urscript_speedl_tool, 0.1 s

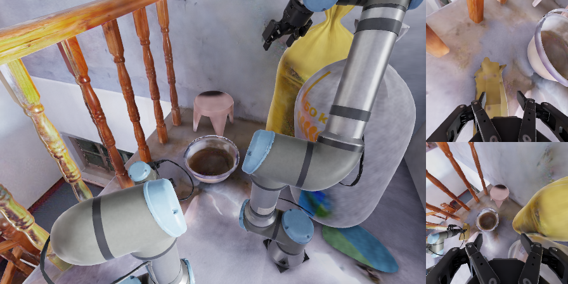R 213 275 787, -21 88 44, 92 2 40, 87. L -231 911 665, 13 91 39, 92 -25 29, 74. Camera 997, 0 67 75, 100 0 0

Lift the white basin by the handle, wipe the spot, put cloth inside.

speedl(in_tool([0.000, 0.000, 0.000, 0.00, 0.00, 0.00]), a=5) # right
rq_move(1) # right
speedl(in_tool([0.001, -0.005, 0.000, 0.00, 0.00, 0.00]), a=5) # left
rq_move(39) # left
